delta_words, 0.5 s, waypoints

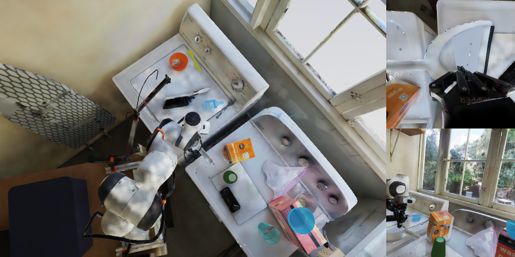R 1 1285 233, 0 100 0, -62 0 79, 4. Camera 1345, 1 98 20, 100 -1 0

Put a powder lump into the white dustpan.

R right 3 down 27 away 3 tipaway 0 open 33
